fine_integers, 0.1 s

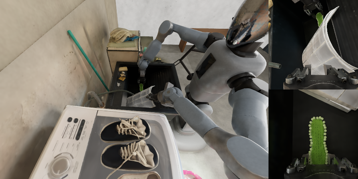R 462 -289 48, 0 10 -99, 100 1 0, 41. L 417 42 290, 38 -45 -81, -86 15 -49, 30. Camera 502 524 1015, 3 -62 -79, -100 -5 0
46201,-28892,4777,-21501,-21813,-1096,4091,41663,4159,29034,-17754,23598,-9660,2999

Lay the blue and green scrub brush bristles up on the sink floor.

46191,-28686,4770,-21442,-21843,-1125,2201,41662,4159,29034,-17774,23572,-9683,2968
